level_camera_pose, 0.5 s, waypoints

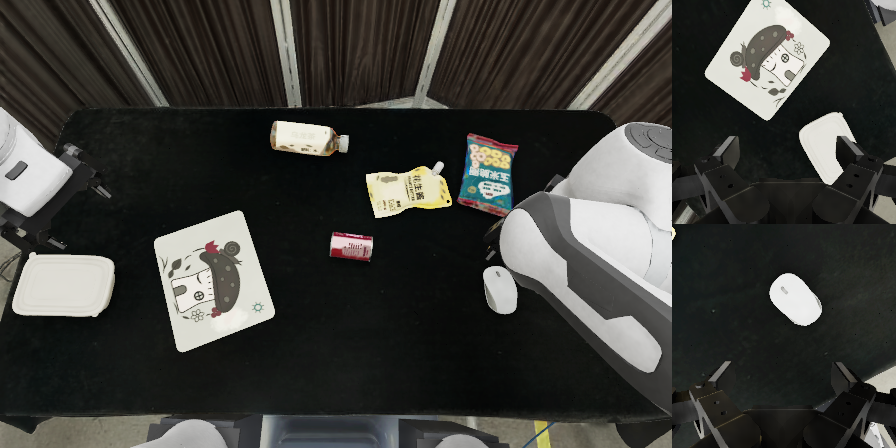R 303 661 178, -6 99 -13, 78 -4 -62, 85. L -370 536 224, -1 100 -1, -51 -2 -86, 85. Camera 845, 0 93 37, 100 0 0
R576665295494599487578496438085 L407634306499600499449498414085

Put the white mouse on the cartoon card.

R583682296498598479598497480085 L406635307498600497448497415085
